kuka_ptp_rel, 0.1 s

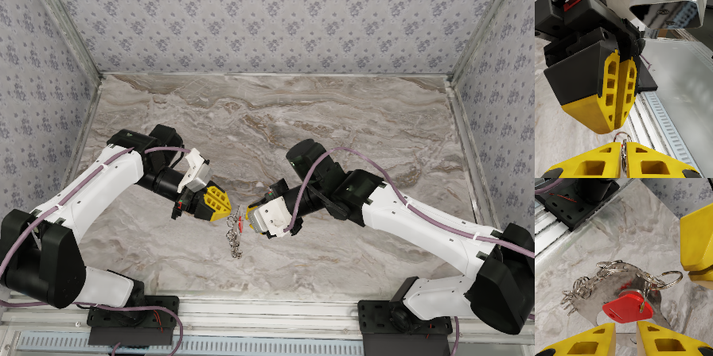R joints 49 76 56 -25 -39 -70, 145 32 212, -12 82 -55, 73 45 51, 11. L joints -20 81 60 -76 75 84, 152 81 243, -33 -91 -26, -94 28 20, 1. Camera -163 -17 925, 50 3 -87, 3 -100 -1

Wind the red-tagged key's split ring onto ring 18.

R: PTP_REL {A1 -0.29, A2 -0.12, A3 -1.07, A4 1.69, A5 -0.49, A6 1.11}
R: GRIP(12.0)
L: GRIP(0.0)
